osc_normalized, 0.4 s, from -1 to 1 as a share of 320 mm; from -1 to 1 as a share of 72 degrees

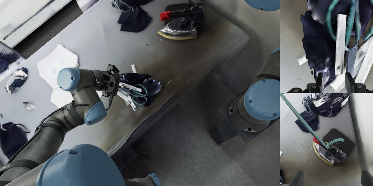R 374 -373 428, 48 -2 -88, -2 -100 2, 88. L 437 26 73, 11 -37 -92, -54 76 -37, 37. Camera -1 -1 864, 39 -2 -92, -56 -80 -22

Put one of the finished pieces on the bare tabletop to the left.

[0.000, 0.000, 0.000, 0.000, 0.000, 0.000, -1.00, -0.029, 0.032, -0.014, -0.134, -0.104, 0.002, 0.13]
